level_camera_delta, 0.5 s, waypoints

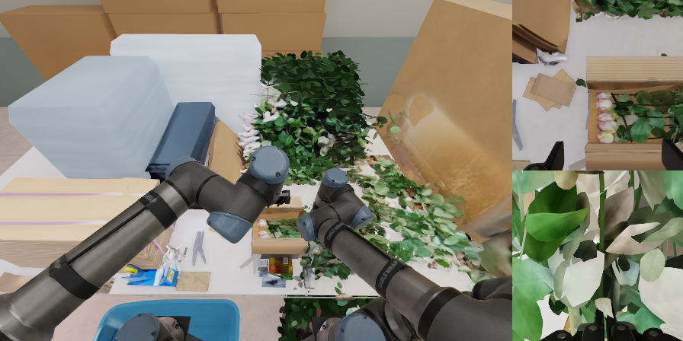R 258 824 451, 0 100 1, 0 1 -100, 5. L 24 573 386, -1 94 34, 100 0 1, 87. Camera 947, 0 73 68, 100 0 0

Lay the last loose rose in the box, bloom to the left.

R502521498499500500499 L500500500500500500501
